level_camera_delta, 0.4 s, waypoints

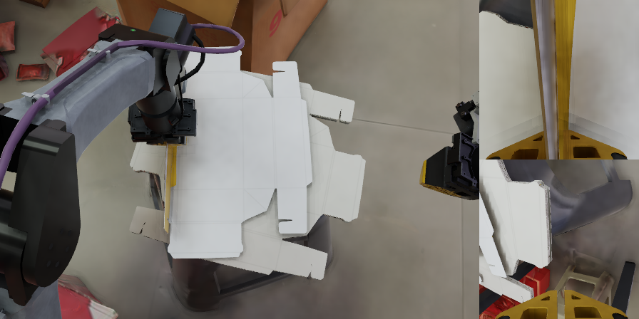R 274 613 193, -49 87 10, 85 50 -20, 0. L -117 679 285, 0 100 -2, 100 0 1, 3. Camera 700, 0 94 34, 100 0 0

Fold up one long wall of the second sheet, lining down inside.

R500500500500500500500 L500496501500499500497
